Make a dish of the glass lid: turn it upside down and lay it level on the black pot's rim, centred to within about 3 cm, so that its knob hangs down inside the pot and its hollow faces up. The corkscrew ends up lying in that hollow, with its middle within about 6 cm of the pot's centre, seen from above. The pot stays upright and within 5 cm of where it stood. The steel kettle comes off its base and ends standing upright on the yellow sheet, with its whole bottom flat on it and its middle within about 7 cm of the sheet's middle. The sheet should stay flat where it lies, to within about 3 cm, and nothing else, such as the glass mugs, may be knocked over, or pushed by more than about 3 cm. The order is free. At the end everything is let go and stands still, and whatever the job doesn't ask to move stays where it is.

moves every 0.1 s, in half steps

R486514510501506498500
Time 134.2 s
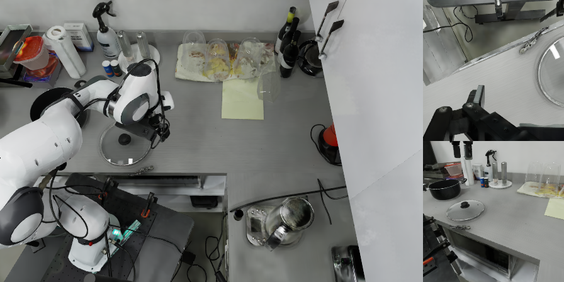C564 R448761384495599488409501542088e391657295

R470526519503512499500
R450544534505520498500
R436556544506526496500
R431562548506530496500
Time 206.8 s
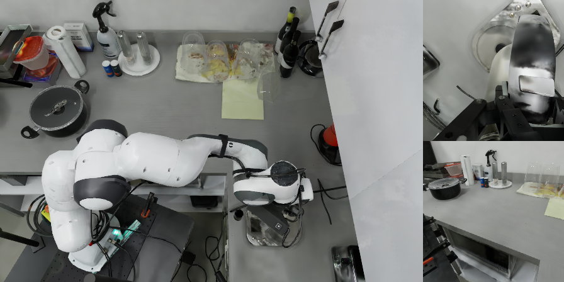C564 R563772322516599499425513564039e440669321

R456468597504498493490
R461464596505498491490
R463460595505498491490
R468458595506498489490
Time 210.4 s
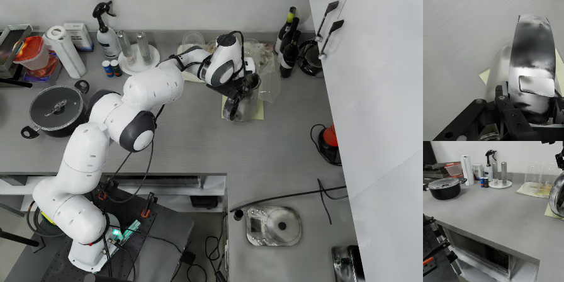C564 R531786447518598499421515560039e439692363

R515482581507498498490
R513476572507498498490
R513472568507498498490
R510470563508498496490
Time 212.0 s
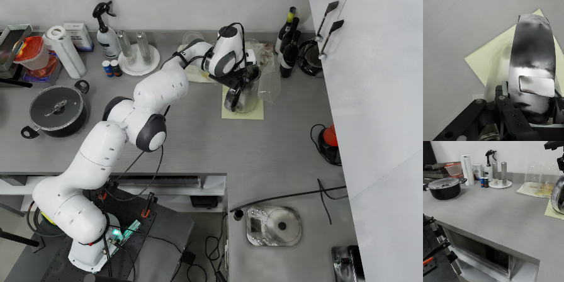C564 R533791463518598500421514560039e444712372

R499462521505496498490
R498474512
R499488502
R499498496
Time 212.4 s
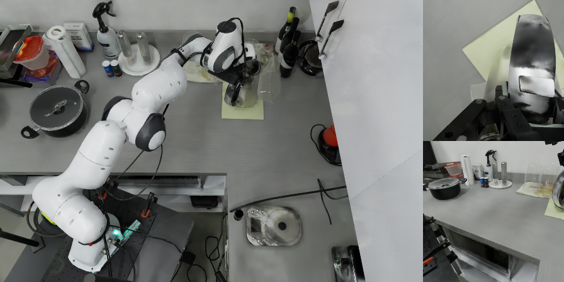C564 R533787466519598503421514560039e443712372

R501502492
R503502492
R502502494
R499502497
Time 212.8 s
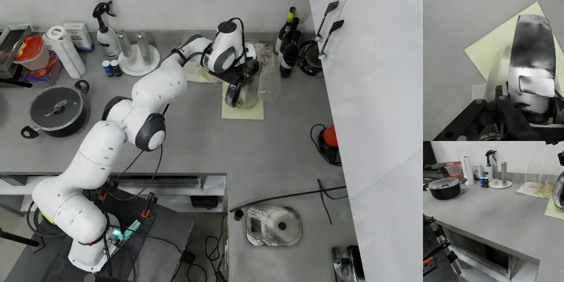C564 R533787465519598502421514559039e443712372

hold
R496502499
R496502499
hold
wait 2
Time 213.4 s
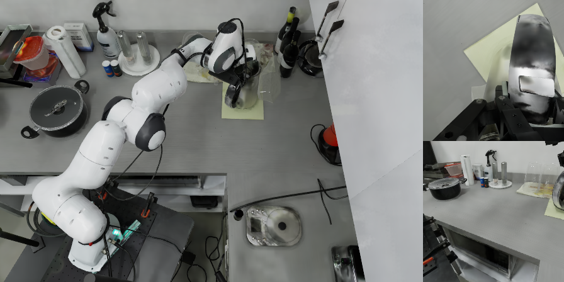C564 R533787465519598502420514559039e443712372

hold
R499496502
R499496502
R499508502
R499520502
R499528502
R501530503
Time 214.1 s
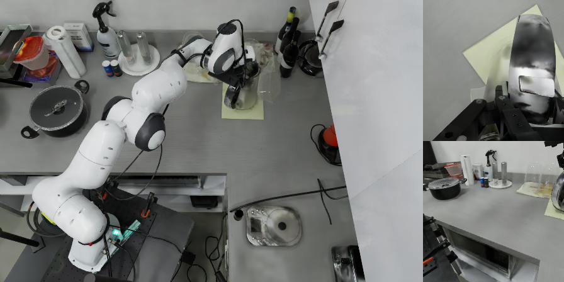C564 R532789464518598501420514559039e443712372

R502524505
R504522506
R504522508
R506524508
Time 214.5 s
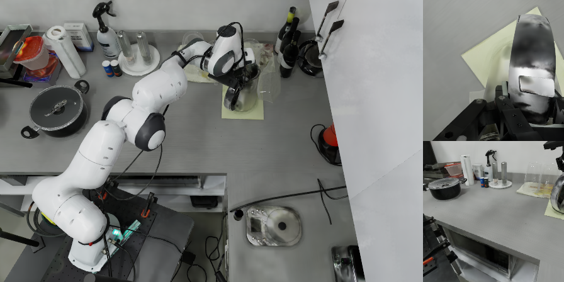C564 R532792464518598501420514559039e443712372

R505524510
R505520510
R507516511
R507514511
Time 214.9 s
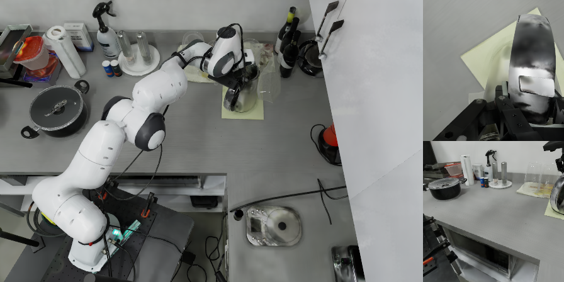C564 R532793464518598501420514559039e443712372

R507514511
R507512511
R507512511
R505512510
R504512508
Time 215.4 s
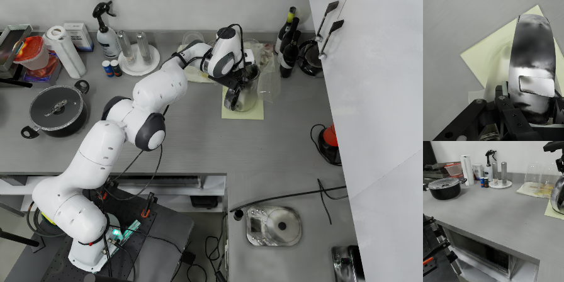C564 R533793465519598502420514558039e443712372

R502510505
R503510503
R501508503
R501508503
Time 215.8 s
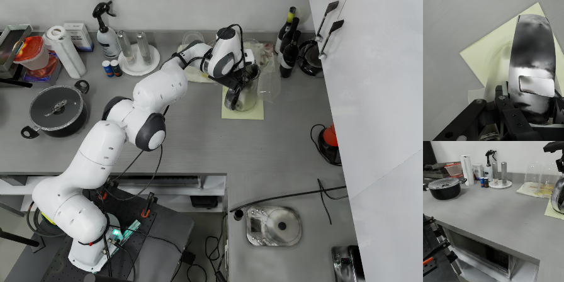C564 R533793465519598503420514559039e443713372

R500508500
R501508498
R499506496
R499506496
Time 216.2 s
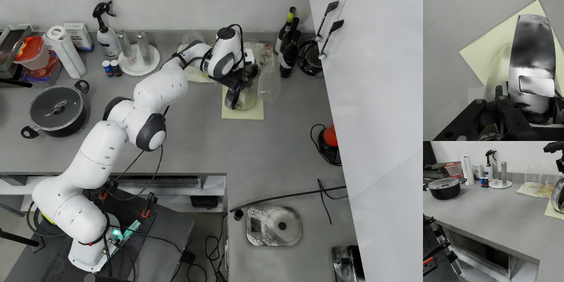C564 R533794466520598503420514559039e443714372

R498506495
R498506493
R498506493
R498504493
R498504493497502501528
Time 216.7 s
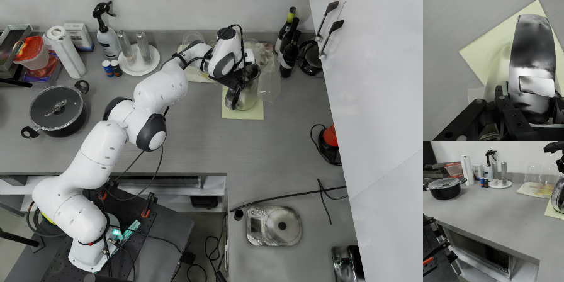C564 R533794466520598503421514559039e443714372

R498504495497502501528
R498504495497502501528
R498504495497500501520
R497506497500500500512
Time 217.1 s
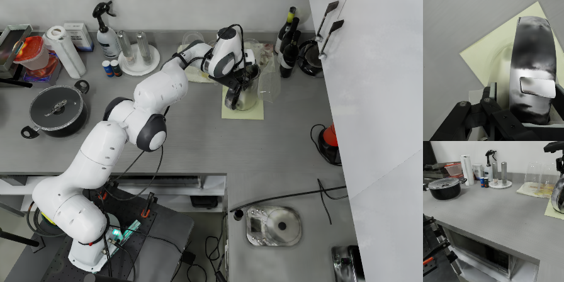C564 R533794465519598502421514560064e444714372

R498504499
R498504499
hold
hold
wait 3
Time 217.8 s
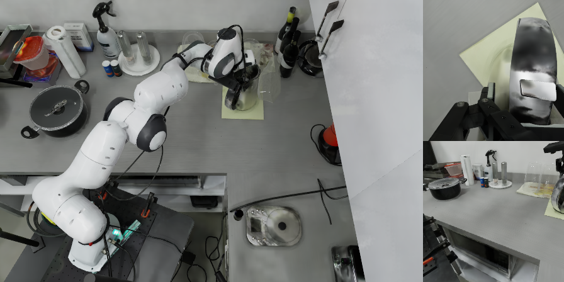C564 R533794465519598502421514560066e444714372

hold
R490458499
R482418498
R474382495
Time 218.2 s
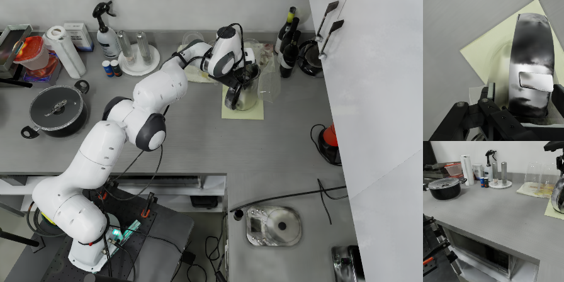C564 R533790466520598504421514560066e443712372

R466364488
R460360480494500504500
R459364478492500504500
R468408476492500504500
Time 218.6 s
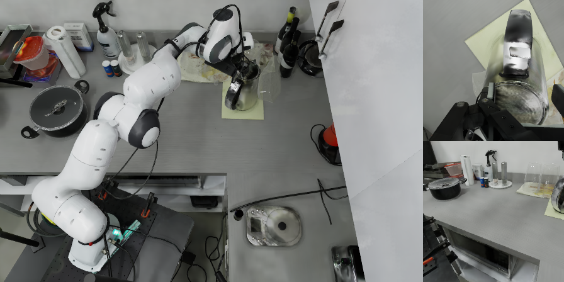C564 R529769467520598506421513560066e440703370

R477450480492500504500
R487486481493500502500
R493504483493500502500
R493506485493500502500
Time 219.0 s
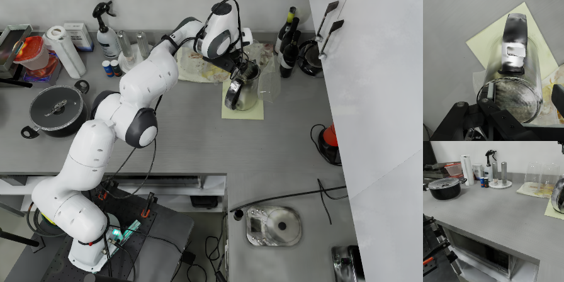C564 R528766466519598505421513560066e439700369

R496500488494500500500
R495494490
R496494492
R498494495
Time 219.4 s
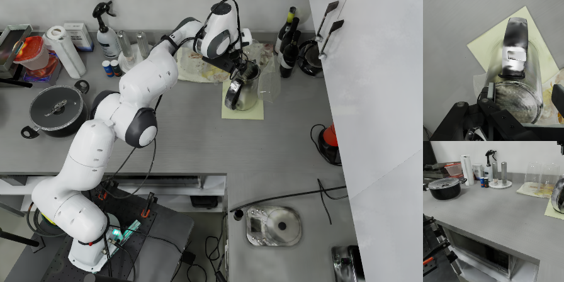C564 R527766465519598503421514559066e439700369

R499494496
R501496496
hold
hold
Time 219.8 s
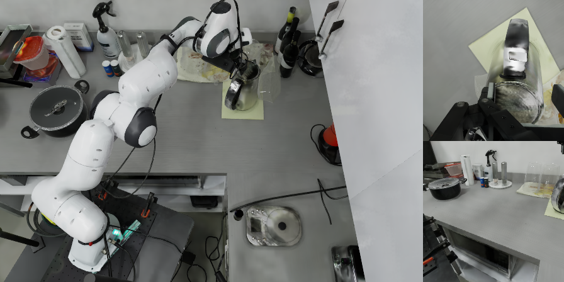C564 R527765464519598502421514559066e439700369

hold
hold
hold
hold
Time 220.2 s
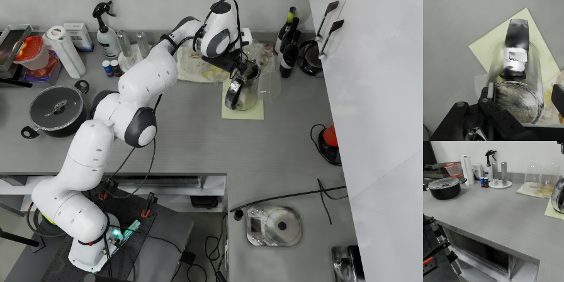C564 R527765464519598502421514559066e439700369

hold
hold
hold
hold
